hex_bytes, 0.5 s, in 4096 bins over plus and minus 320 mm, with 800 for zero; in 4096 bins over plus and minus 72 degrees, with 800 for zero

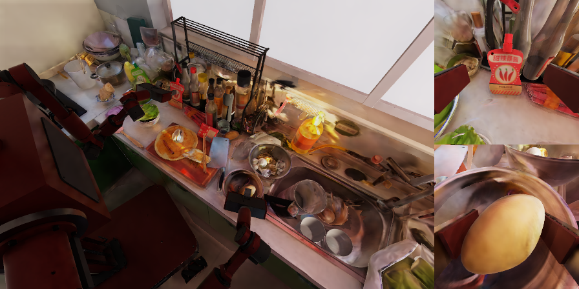R 133 858 321, 19 65 74, 97 0 -25, 71. L -277 737 863, 39 48 78, 89 2 -45, 92. Camera 910, 0 83 56, 100 0 0

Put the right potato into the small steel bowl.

7CA7FF8528067F88049E0800800800800800800000
